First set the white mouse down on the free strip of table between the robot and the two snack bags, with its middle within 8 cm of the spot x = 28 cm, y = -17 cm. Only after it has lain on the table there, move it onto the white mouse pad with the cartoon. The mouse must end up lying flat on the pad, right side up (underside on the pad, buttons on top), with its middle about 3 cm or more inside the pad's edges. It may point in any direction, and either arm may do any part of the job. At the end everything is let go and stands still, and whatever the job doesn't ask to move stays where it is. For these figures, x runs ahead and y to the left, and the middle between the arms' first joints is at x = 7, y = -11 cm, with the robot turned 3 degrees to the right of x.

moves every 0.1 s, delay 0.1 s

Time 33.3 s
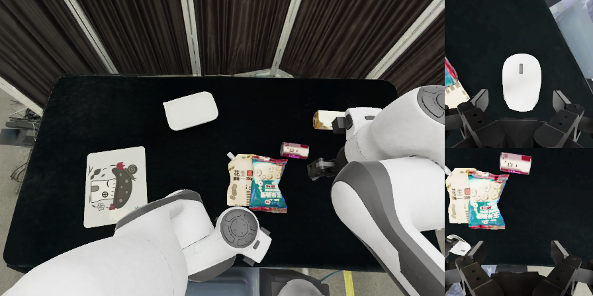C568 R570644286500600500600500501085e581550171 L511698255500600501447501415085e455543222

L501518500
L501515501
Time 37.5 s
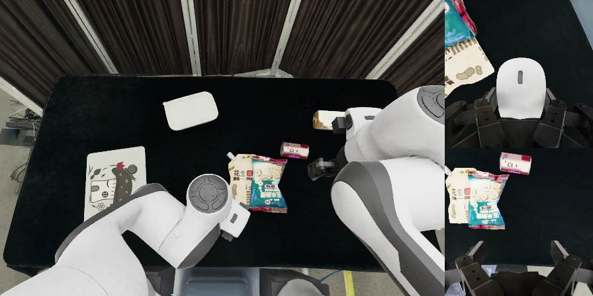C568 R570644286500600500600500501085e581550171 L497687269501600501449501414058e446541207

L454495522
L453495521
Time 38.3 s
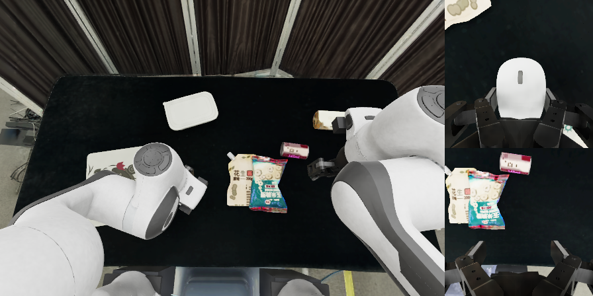C568 R570644286500600500600500501085e581550171 L471687284501600500450500414058e443540210

L451495514500503501490
L451495512500503501490
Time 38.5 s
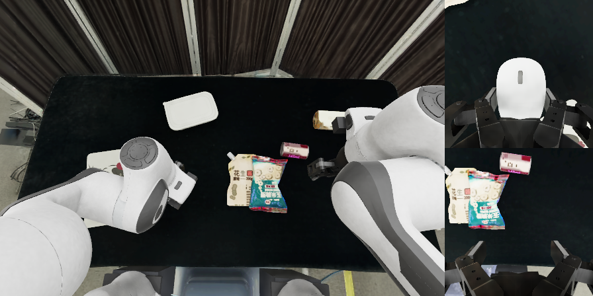C568 R570644286500600500600500501085e581550171 L464686287500600500450500414058e442540211

L452496512500503500490
L452496511499503500490
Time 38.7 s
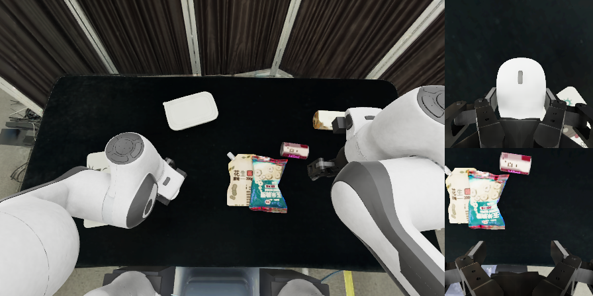C568 R570644286500600500600500501085e581550171 L457686289500600500450500414058e441540211

L452496511499503500490
L452496511499503500490
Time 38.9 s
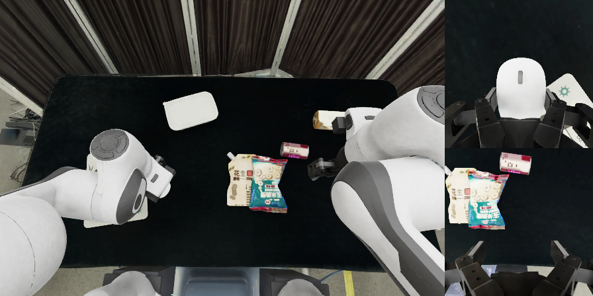C568 R570644286500600500600500501085e581550171 L450686291500600501450500413058e440540212

L452497512499503500490
L452498511499503500490
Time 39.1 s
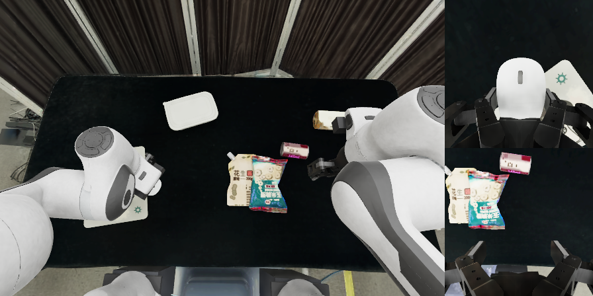C568 R570644286500600500600500501085e581550171 L443686292500600501450501413058e439540212

L452499510499504500490
L452502509498504500490
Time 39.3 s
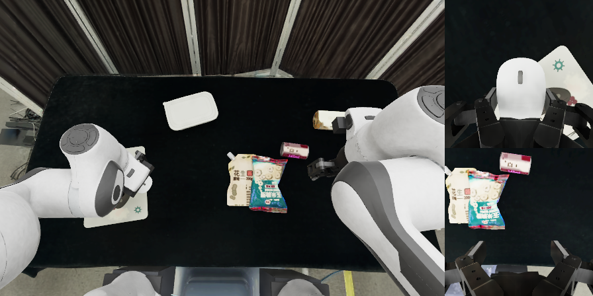C568 R570644286500600500600500501085e581550171 L436685294500600501450501413058e438540213

L452504509498503500490
L454512508498503500490
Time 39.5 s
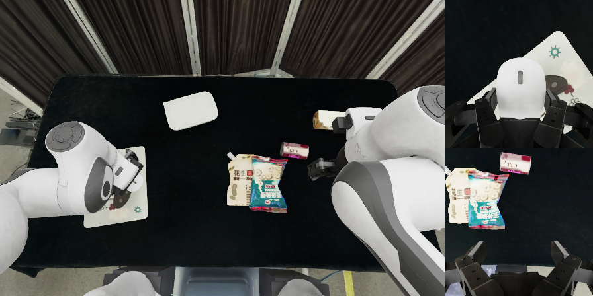C568 R570644286500600500600500501085e581550171 L429686295500600501450501414058e436540215

L456519507499503500490
L464529506499503500490
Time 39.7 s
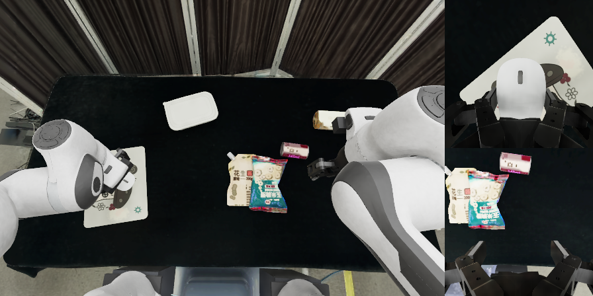C568 R570644286500600500600500501085e581550171 L422687296500600501450500413058e435540218

L473534505499503500490
L481532505499503500490
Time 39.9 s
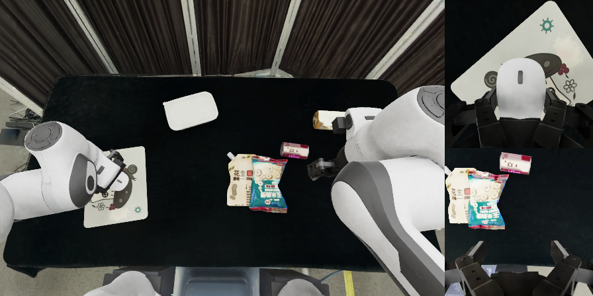C568 R570644286500600500600500501085e581550171 L417690296500600501450500413058e433541223

L489530505499503500490
L493525506500503499490
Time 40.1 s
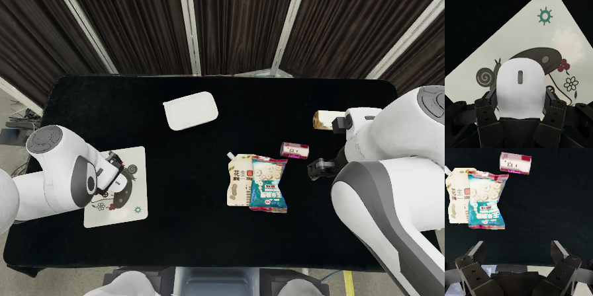C568 R570644286500600500600500501085e581550171 L414695296499600500449499414058e432542229

L495521506
L496517505
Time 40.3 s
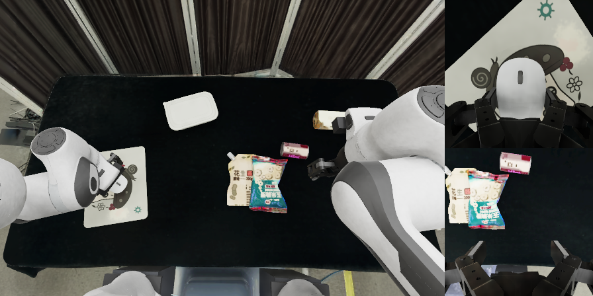C568 R570644286500600500600500501085e581550171 L414699296499600499449499414058e431544234

L497514505
L499510505
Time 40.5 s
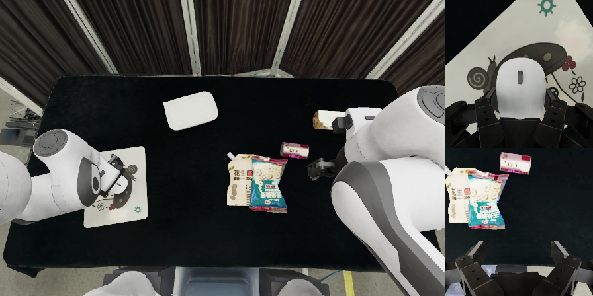C568 R570644286500600500600500501085e581550171 L413701296499600499449499414058e431545237

L500509505
L500509504
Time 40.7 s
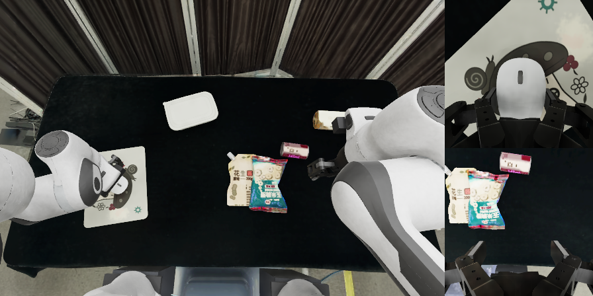C568 R570644286500600500600500501085e581550171 L413703296499600499449499414058e430546239

L500509504
L500509504
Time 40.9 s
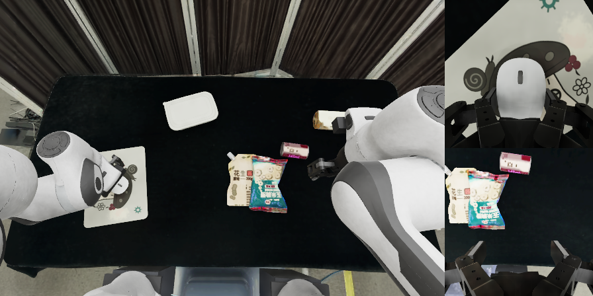C568 R570644286500600500600500501085e581550171 L413704296499600499449499414058e430546241

L500506504
L500504504
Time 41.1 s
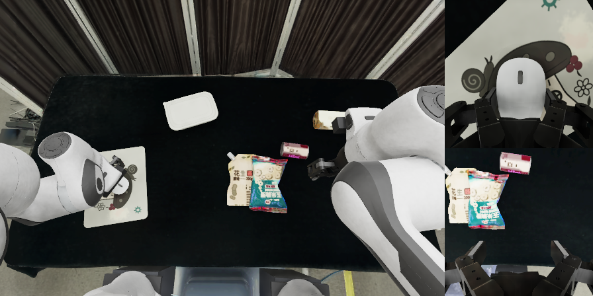C568 R570644286500600500600500501085e581550171 L413705296499600499449499414058e430547242

L500502504
L500501504
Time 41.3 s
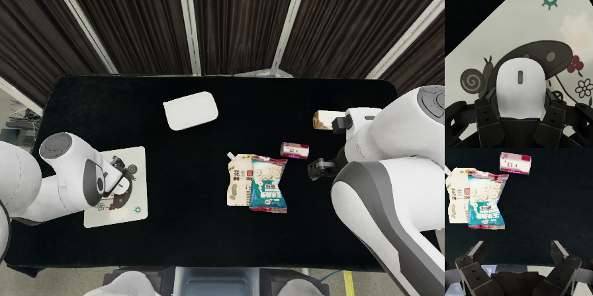C568 R570644286500600500600500501085e581550171 L413706296499600499449499414058e430547243

L500500504
L500500503
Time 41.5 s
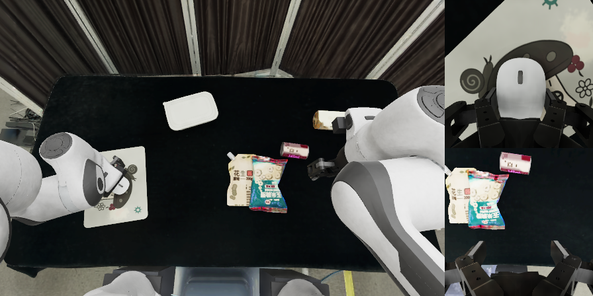C568 R570644286500600500600500501085e581550171 L413706297499600499448499414058e430547243

L500500503
hold
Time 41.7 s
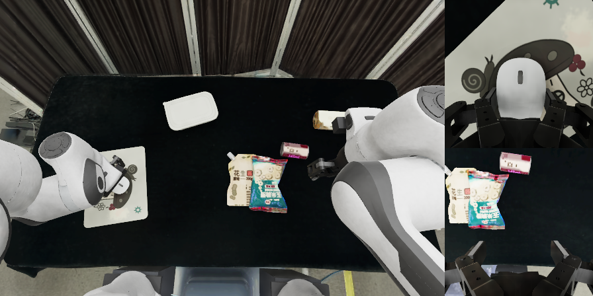C568 R570644286500600500600500501085e581550171 L413706297500600500448500415058e430547243

hold
hold
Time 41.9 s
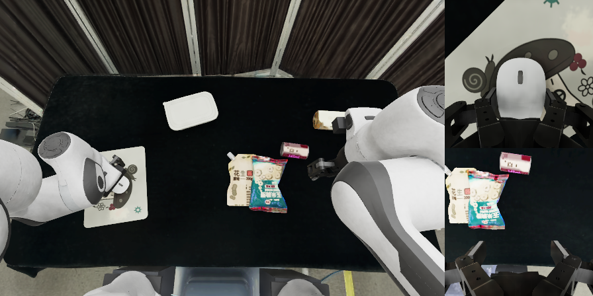C568 R570644286500600500600500501085e581550171 L413706297500600500448500415058e429547243

hold
hold
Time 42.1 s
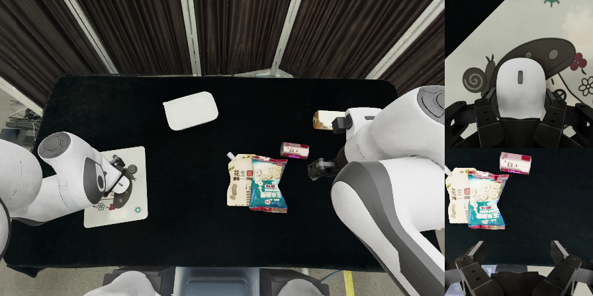C568 R570644286500600500600500501085e581550171 L413706297500600500447500415058e429547243

L500500499500500500527
L500500500500500500527
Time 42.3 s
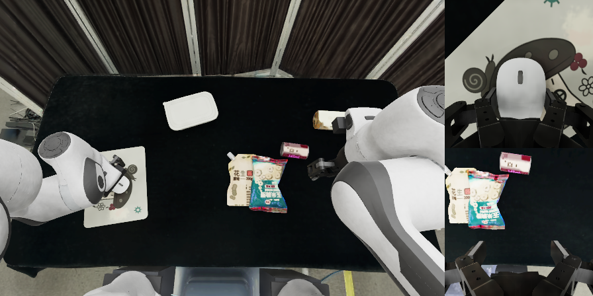C568 R570644286500600500600500501085e581550171 L413706297500600500447500415058e429548243

L500500500500500500527
L500500499500500500521
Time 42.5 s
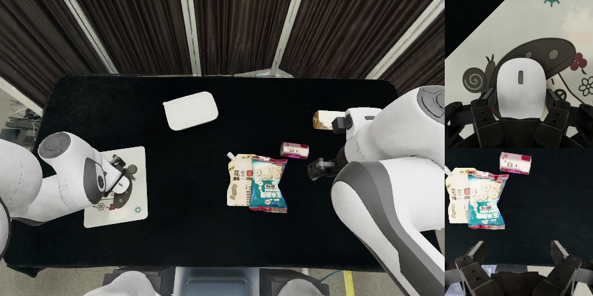C568 R570644286500600500600500501085e581550171 L413706298500600500447500415069e429548243

L500500499500500500512
hold
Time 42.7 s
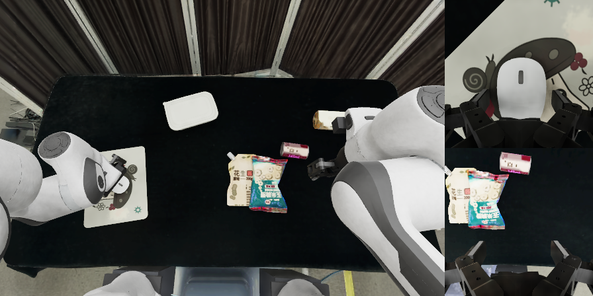C568 R570644286500600500600500501085e581550171 L413706298500600500447500415083e429548243

hold
hold
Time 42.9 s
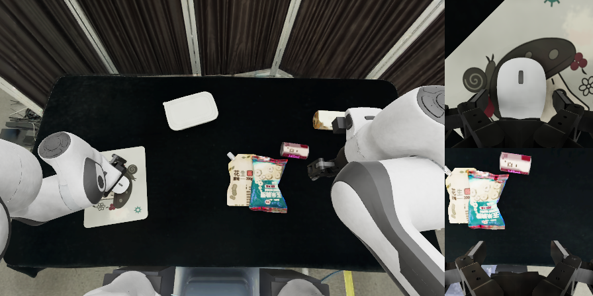C568 R570644286500600500600500501085e581550171 L412706298500600500447500415085e429547243

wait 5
L501485499
L501470499
L501456499
L501445497
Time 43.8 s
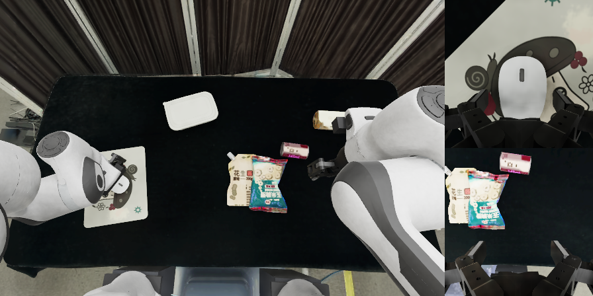C568 R570644286500600500600500501085e581550171 L412704298500600501447501415085e430547241

L503439495
L504437493
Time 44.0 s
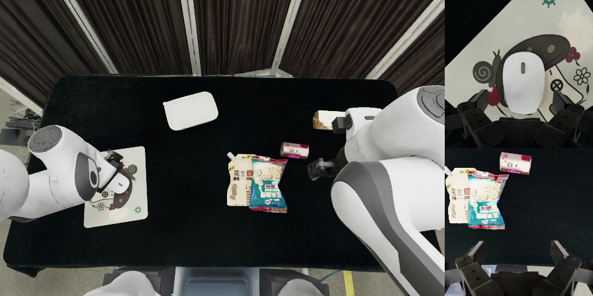C568 R570644286500600500600500501085e581550171 L412697299501600501446501416085e431544234

L505453491
L504469490
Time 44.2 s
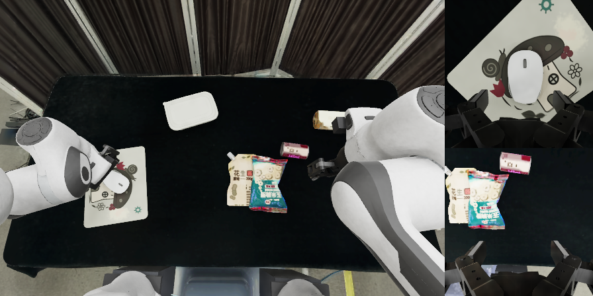C568 R570644286500600500600500501085e581550171 L412689300501600501446502416085e432542226

L503484488498498501500
L503494489497498501500
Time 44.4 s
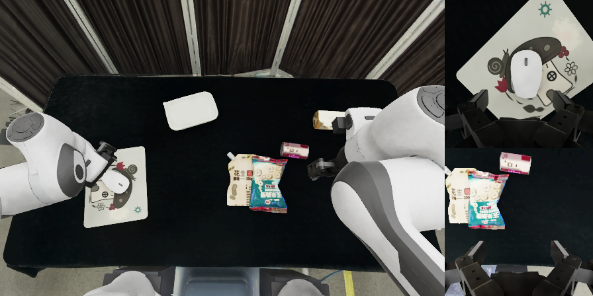C568 R570644286500600500600500501085e581550171 L412685300501600502445502416085e433541220

L502497490497497501500
L501496492498497501500
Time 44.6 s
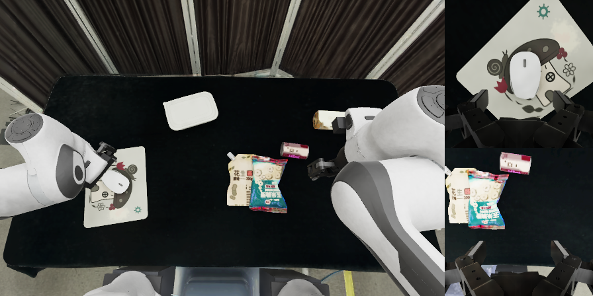C568 R570644286500600500600500501085e581550171 L412685299501600501446502416085e433541219

L502496494498498501500
L502495496
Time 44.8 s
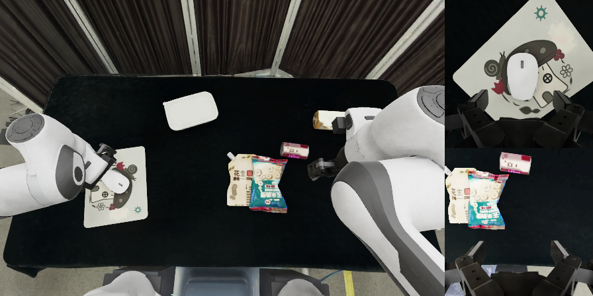C568 R570644286500600500600500501085e581550171 L412685298501600500446500416085e433541219

L502496498
L501498500
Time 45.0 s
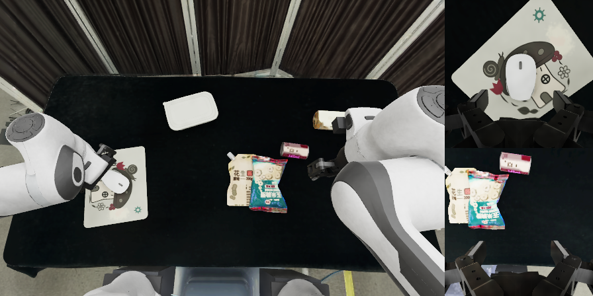C568 R570644286500600500600500501085e581550171 L412684297500600499447500415085e433540218

L501499500
hold
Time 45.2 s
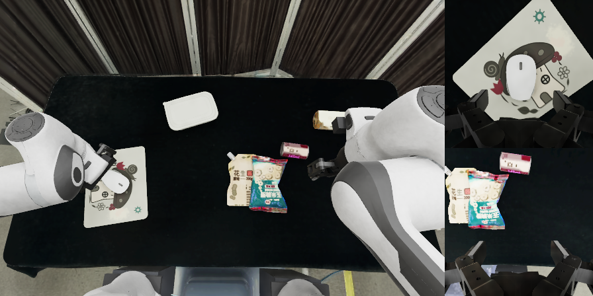C568 R570644286500600500600500501085e581550171 L413683297500600500447500415085e434540217

hold
hold
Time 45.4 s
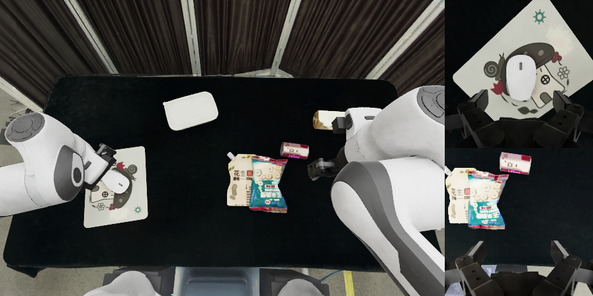C568 R570644286500600500600500501085e581550171 L413683297500600500447500415085e434540216

hold
hold
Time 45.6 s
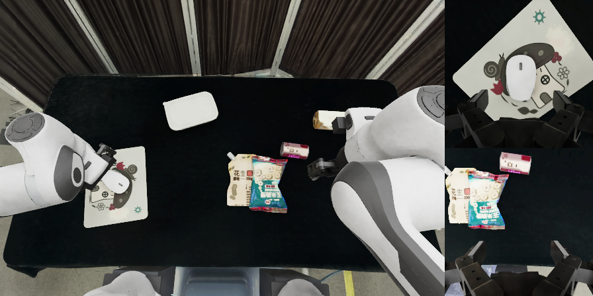C568 R570644286500600500600500501085e581550171 L413683297500600500447500415085e434540216

hold
hold
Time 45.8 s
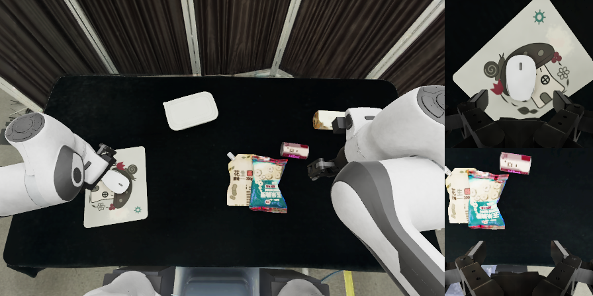C568 R570644286500600500600500501085e581550171 L413683297500600500447500415085e434540216

hold
hold
